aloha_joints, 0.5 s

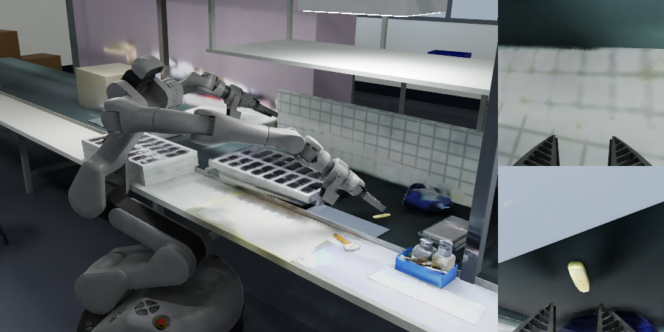R joints 43 -4 -116 -39 -67 24 2, 833 80 72, 67 41 -62, -51 86 0, 34. L joints 117 28 -89 -165 53 -23 -70, 298 560 228, 67 58 -46, -72 67 -20, 43. Camera 974 -1606 810, -32 88 -34, 94 34 0
[2.049, 0.483, -1.555, -2.872, 0.926, -0.406, -1.227, 0.36, 0.744, -0.066, -2.018, -0.686, -1.170, 0.427, 0.028, 0.28]

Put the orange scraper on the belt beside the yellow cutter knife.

[2.049, 0.483, -1.555, -2.872, 0.926, -0.406, -1.227, 0.36, 0.763, -0.044, -2.050, -0.682, -0.982, 0.397, 0.220, 0.29]
